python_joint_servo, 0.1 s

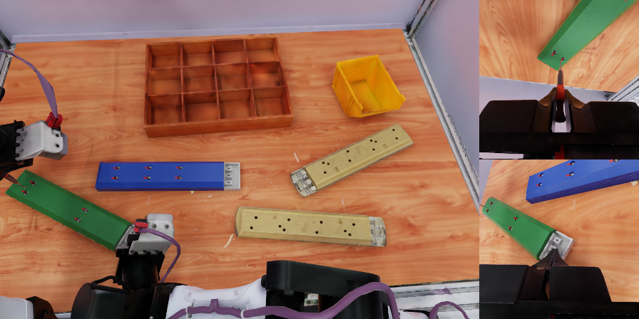R joints 85 129 79 4 58 68, 172 192 27, 87 28 -39, 11 -91 -41, 0. L joints 17 95 76 -69 -1 93, 281 426 118, 3 1 -100, -97 -23 -3, 13. Camera 7 -1 697, 46 -2 -89, -1 -100 2
right.servo_j([1.478, 2.254, 1.374, 0.066, 1.008, 1.190])
right.gripper.move(0.000)
left.servo_j([0.291, 1.655, 1.326, -1.202, -0.011, 1.628])
left.gripper.move(0.013)

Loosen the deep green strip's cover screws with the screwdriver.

right.servo_j([1.477, 2.288, 1.368, 0.018, 0.968, 1.183])
left.gripper.move(0.000)
